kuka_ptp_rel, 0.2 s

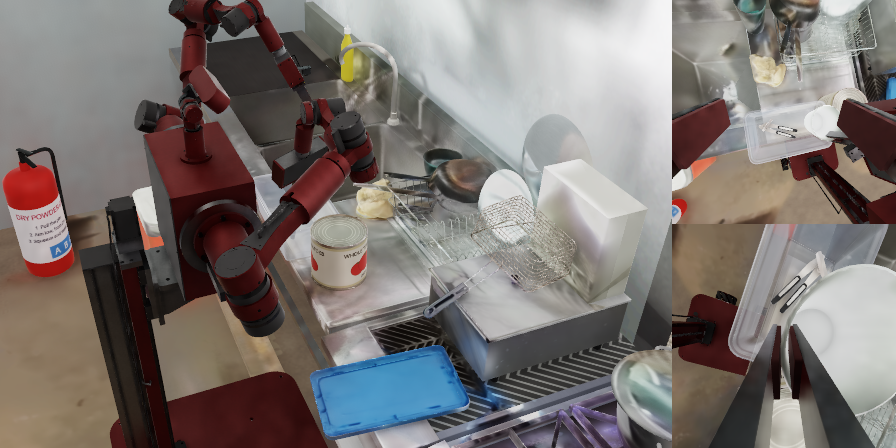R joints 17 122 -3 -55 110 70 -25, 303 208 214, 0 32 -95, 94 32 11, 6. L joints -61 36 17 -123 -119 78 -59, 392 363 404, 42 -21 -88, -20 -97 14, 92. Camera -265 -1450 1291, 31 76 -56, 92 -38 0

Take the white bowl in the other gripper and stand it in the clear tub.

R: PTP_REL {A1 -1.00, A2 0.03, A3 -1.13, A4 -0.69, A5 -0.52, A6 -1.31, A7 0.34}
R: GRIP(0.0)
